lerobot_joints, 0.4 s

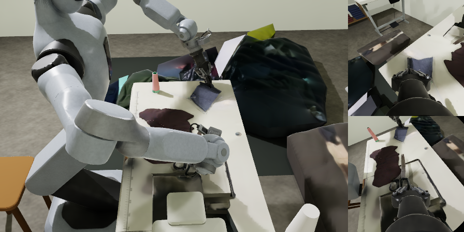R joints -132 -30 70 95 63 -17 -48, 423 -221 30, 0 52 -85, 94 -29 -18, 14. L joints 139 21 -83 -95 -73 28 18, 534 292 40, 39 -37 -85, -69 -72 0, 9. Camera 305 -954 894, 3 77 -64, 100 -4 0
{"right_j1.pos": -131.8, "right_j2.pos": -30.1, "right_j3.pos": 69.8, "right_j4.pos": 94.8, "right_j5.pos": 62.9, "right_j6.pos": -17.1, "right_j7.pos": -47.9, "right_grip.pos": 16, "left_j1.pos": 139.3, "left_j2.pos": 21.3, "left_j3.pos": -82.6, "left_j4.pos": -94.7, "left_j5.pos": -73.3, "left_j6.pos": 28.3, "left_j7.pos": 17.9, "left_grip.pos": 10}

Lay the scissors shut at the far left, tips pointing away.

{"right_j1.pos": -134.0, "right_j2.pos": -32.0, "right_j3.pos": 78.9, "right_j4.pos": 110.5, "right_j5.pos": 90.5, "right_j6.pos": -31.7, "right_j7.pos": -15.6, "right_grip.pos": 0, "left_j1.pos": 126.8, "left_j2.pos": 17.6, "left_j3.pos": -83.0, "left_j4.pos": -98.4, "left_j5.pos": -72.4, "left_j6.pos": 38.3, "left_j7.pos": 23.8, "left_grip.pos": 0}
